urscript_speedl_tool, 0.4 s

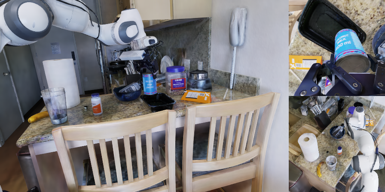R 10 193 981, 20 95 22, -79 2 62, 72. Camera 347, -2 29 96, 100 8 0

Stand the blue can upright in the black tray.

speedl(in_tool([0.006, -0.007, 0.031, 0.01, 0.01, 0.02]), a=5)
rq_move(158)
